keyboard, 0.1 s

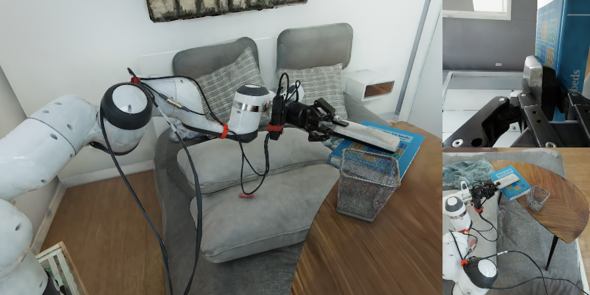R 308 357 654, 67 3 -74, -4 100 1, 30. Camera 391, -3 51 86, 100 7 0

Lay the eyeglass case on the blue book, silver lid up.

> x30
